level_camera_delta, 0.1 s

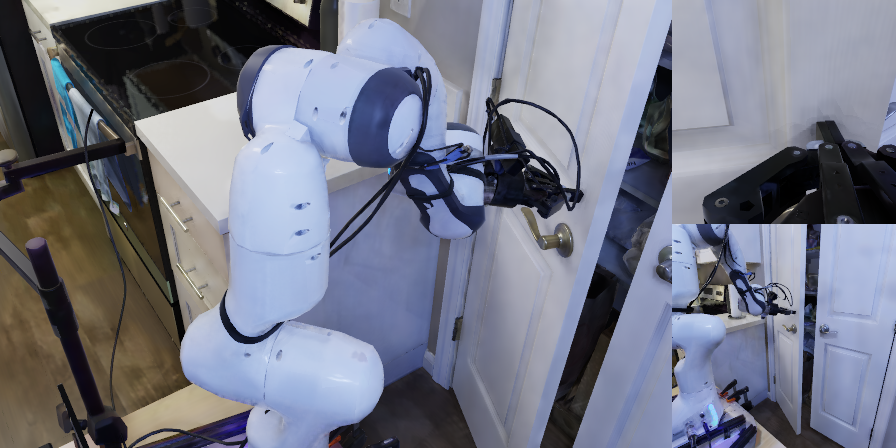R 427 727 989, 97 21 8, 8 3 -100, 0. Camera 877, 0 63 78, 100 0 0

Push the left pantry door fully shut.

R550511517502496502499
